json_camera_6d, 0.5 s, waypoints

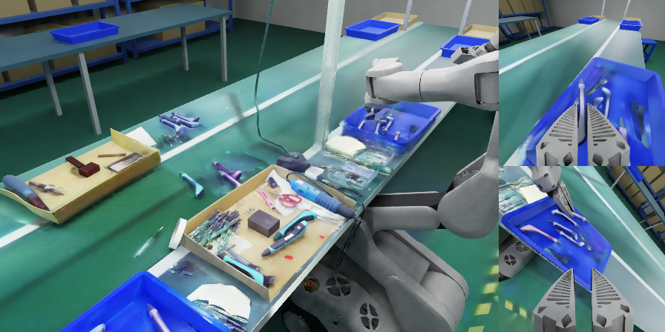R 788 -314 1626, -36 45 82, 6 -86 50, 41. L 525 -239 1689, 13 22 97, 98 10 -16, 20. Camera 792, 0 -85 -53
{"right": {"position": [0.788, -0.314, 1.626], "rotation": [-0.931, -0.233, -0.281, 0.063, -0.861, 0.504], "gripper": 0.041}, "left": {"position": [0.525, -0.239, 1.689], "rotation": [0.129, -0.972, 0.199, 0.983, 0.098, -0.159], "gripper": 0.020}}

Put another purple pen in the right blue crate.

{"right": {"position": [0.788, -0.313, 1.625], "rotation": [-0.931, -0.232, -0.283, 0.062, -0.861, 0.504], "gripper": 0.042}, "left": {"position": [0.530, -0.194, 1.723], "rotation": [0.133, -0.971, 0.200, 0.982, 0.101, -0.161], "gripper": 0.000}}
